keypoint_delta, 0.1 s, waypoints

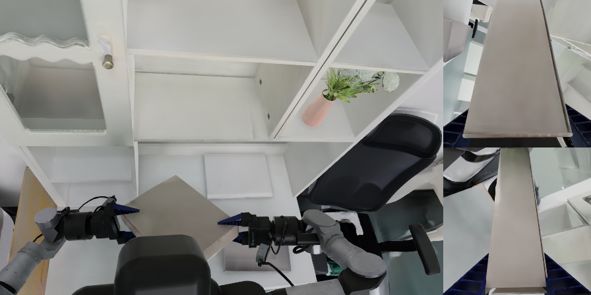R 197 938 264, -97 24 -5, -24 -88 41, 56. L -53 1016 297, 97 -21 11, -24 -88 41, 103. Camera 1257, 18 84 50, 98 -21 0

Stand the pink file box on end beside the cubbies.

R500500498491465520511536487 L505498499509536486490465518
